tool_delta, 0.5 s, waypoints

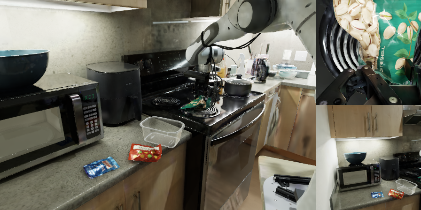R 242 370 1091, -1 100 -1, -72 -1 69, 51. Camera 475, 0 34 94, 100 0 0

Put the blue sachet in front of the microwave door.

R497500499501499500537
